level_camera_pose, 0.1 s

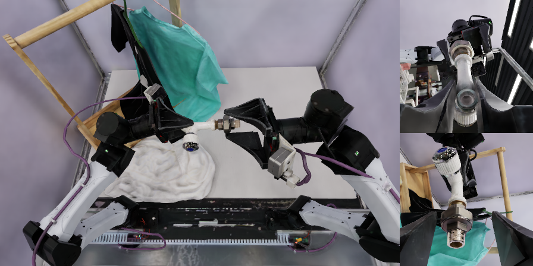R 52 472 283, -100 6 -6, -8 -95 30, 70. L -45 504 310, 96 -23 17, -24 -97 3, 23. Camera 970, -3 87 49, 100 4 0
R513618321400506494492405530070 L489626328596477517476403503023

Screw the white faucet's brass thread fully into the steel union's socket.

R511621324400508497491406532057 L489626328596477517476403503010
